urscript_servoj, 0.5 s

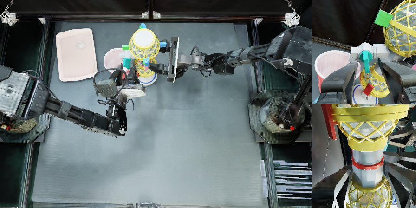R joints -31 18 40 -27 -63 -167, 176 15 170, 11 99 1, -99 11 1, 46. L joints -12 25 23 -96 -94 18, 141 74 162, 100 -9 -3, -8 -91 40, 28. Camera -207 -15 934, 27 -1 -96, 0 -100 1
servoj([-0.5373, 0.3103, 0.7062, -0.4665, -1.0932, -2.9110]) # right
rq_move(59) # right
servoj([-0.2038, 0.4432, 0.4019, -1.6707, -1.6372, 0.3177]) # left
rq_move(136) # left

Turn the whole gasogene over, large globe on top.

rq_move(255) # right
servoj([-0.1978, 0.4462, 0.4126, -1.6657, -1.6348, 0.3132]) # left
rq_move(138) # left
